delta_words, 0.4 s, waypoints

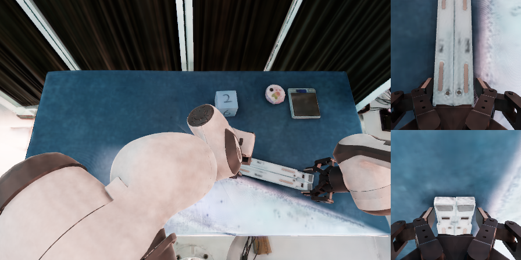R 372 849 167, -43 90 11, -26 0 -97, 63. L 156 848 227, 43 90 -12, -26 0 -96, 63. Camera 870, 1 93 38, 100 -1 0

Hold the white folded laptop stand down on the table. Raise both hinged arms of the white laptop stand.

R right 1 down 3 away 1 tipright 1 close 47 L right 0 tipaway 0 close 46
